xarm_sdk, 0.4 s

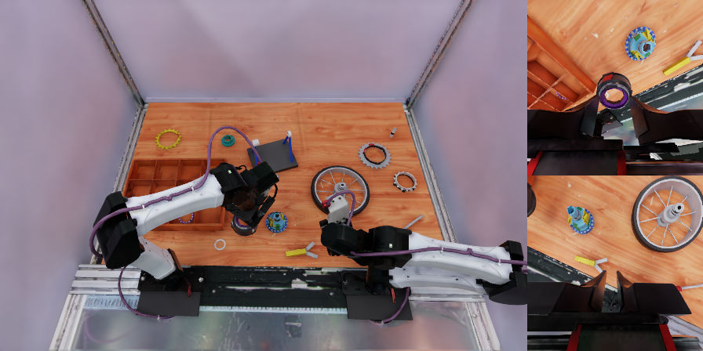R 108 -159 109, 63 32 -71, 45 -89 0, 22. L 161 82 123, 25 -12 -96, -57 -82 -5, 62. Camera -181 8 936, 51 3 -86, 2 -100 -2
right.set_servo_cartesian([108.2, -159.1, 108.5, -179.7, -44.6, 26.3])
right.set_gripper_position(209)
left.set_servo_cartesian([160.8, 81.8, 122.8, -177.2, -16.0, -35.5])
left.set_gripper_position(598)

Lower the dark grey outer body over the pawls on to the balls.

right.set_servo_cartesian([96.2, -120.9, 106.0, -178.5, -61.5, 21.3])
right.set_gripper_position(208)
left.set_servo_cartesian([182.0, 16.9, 129.5, -179.1, -18.5, -51.1])
left.set_gripper_position(199)
